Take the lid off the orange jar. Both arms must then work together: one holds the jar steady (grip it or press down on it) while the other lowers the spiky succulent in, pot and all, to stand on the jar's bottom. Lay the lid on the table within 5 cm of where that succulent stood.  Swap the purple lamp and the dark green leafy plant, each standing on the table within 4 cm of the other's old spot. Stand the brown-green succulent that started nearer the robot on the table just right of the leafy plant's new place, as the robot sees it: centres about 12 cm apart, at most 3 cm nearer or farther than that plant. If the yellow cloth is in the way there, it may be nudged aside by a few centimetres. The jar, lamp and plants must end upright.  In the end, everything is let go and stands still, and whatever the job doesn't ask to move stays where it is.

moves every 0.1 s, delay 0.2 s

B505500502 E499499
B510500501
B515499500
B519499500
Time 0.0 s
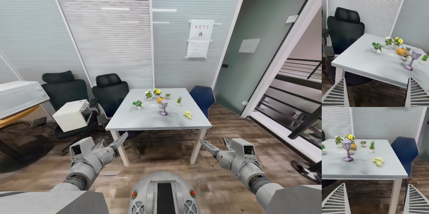C531 R573607338500538593600495502119e552560176 L438604338495532595596474514119e457562175 E500533

B521499500
B522499500
B522499500
B522499500
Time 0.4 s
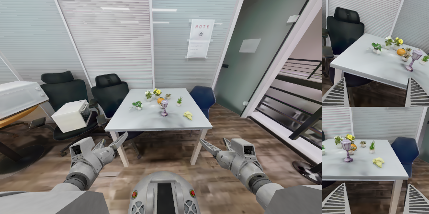C532 R573610334501538593600495501119e550563172 L438607336496532595596474512119e455565172 E500533

B522498500
B522498500
B522498500
B522498500
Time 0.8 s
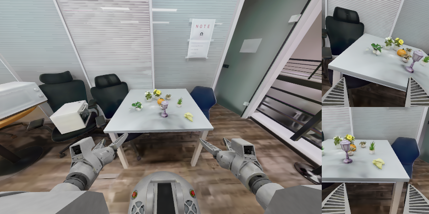C532 R569609334500538593600495502119e548561172 L434605335496532595596474513119e453564171 E500533

B522498500
B522498500
B522498500
B522498500
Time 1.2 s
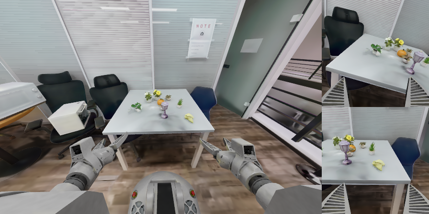C533 R573608334500538593600495502119e553560172 L438604334495532595596474514119e458563171 E500533

B522498500
B522498500
B522498500
B522498500
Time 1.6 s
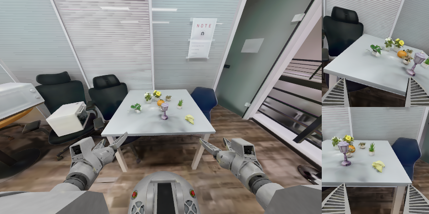C532 R571608337500538593600495502119e550561175 L436605337496532595596474513119e455563174 E500533

B522498500
B522498500
B522498500
B522498500
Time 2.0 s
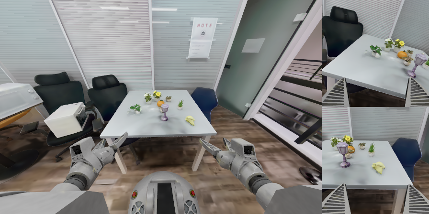C532 R573610334501538593600495501119e551562173 L438607335496532595596474513119e456565172 E500533

B522498500
B522498500
B522498500
B522498500
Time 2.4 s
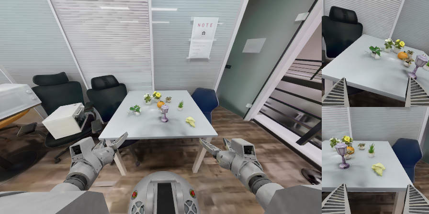C532 R575610335500538593600495502119e555562173 L440606335495532595596474514119e460565171 E500533

B522498500
B522498500
B522498500
B522498500
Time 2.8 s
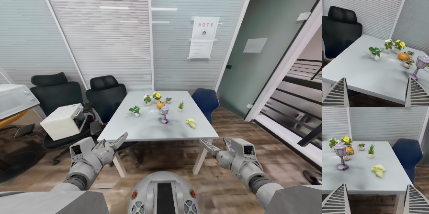C532 R572608336500538593600495502119e551560175 L437604337495532595596474513119e456563173 E500533

B522498500
B522498500
B523498500
B523498500
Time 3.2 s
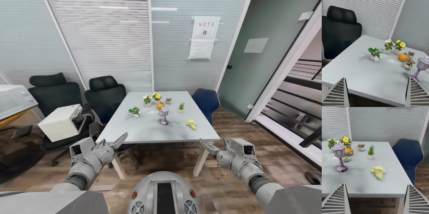C531 R572607337501538593600495501119e550560175 L437604338496532595596474513119e455562175 E500533

B523498500
B522498500
B522498500
B522498500
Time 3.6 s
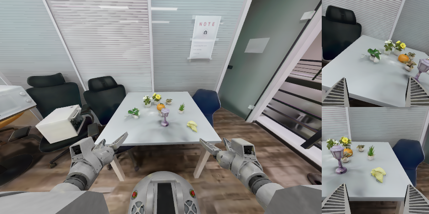C532 R575609334500538593600495502119e555561172 L440606334495532595596474513119e459564171 E500533

B522498500
B522498500
B522498500
B522498500
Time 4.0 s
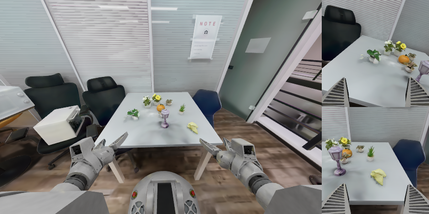C533 R574611338499538593600495503119e554563176 L439607337495532595595474514119e459566174 E500533

B522498500
B522498500
B522498500
B522498500
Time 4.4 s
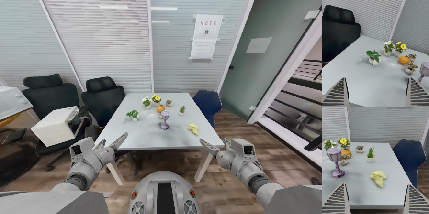C531 R574607338500538593600495502119e553559176 L439604338495532595596474514119e458562175 E500533

B522497500
B522497500
B522498500
B522498500
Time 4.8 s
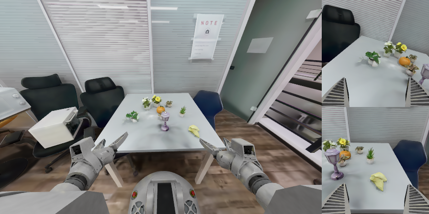C532 R573611336501538593600495501119e551563175 L438607338496532595596474513119e456566174 E500533

B522498500
B522498500
B522498500
B522498500
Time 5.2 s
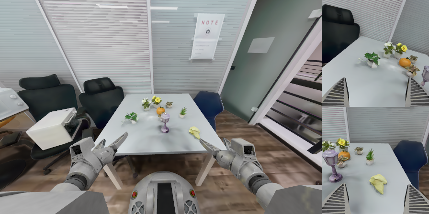C532 R573608335501538593600495501119e552560174 L438604336496532595596474513119e456563173 E500533

B522498500
B522498500
B522498500
B522498500
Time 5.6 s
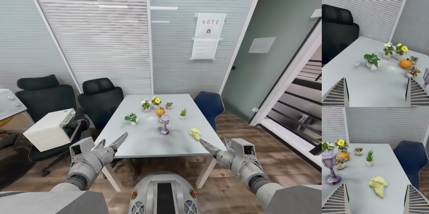C532 R572609334500538593600495502119e551561173 L437605335495532595596474513119e456564171 E500533

B522498500
B522498500
B522498500
B522498500
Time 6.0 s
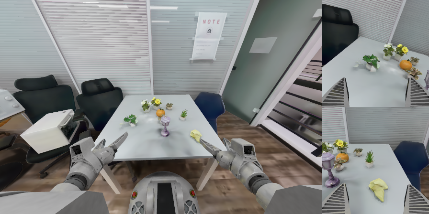C531 R574607337500538593600495502119e553559175 L439603337495532595596474514119e458562174 E500533

B522498500
B523498500
B523498500
B523498500
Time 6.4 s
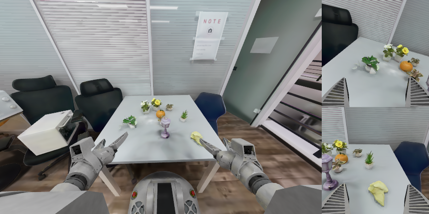C532 R573607336501538593600495501119e550560175 L438604338496532595596474513119e455562175 E500533

B522498500
B522498500
B522498500
B522498500
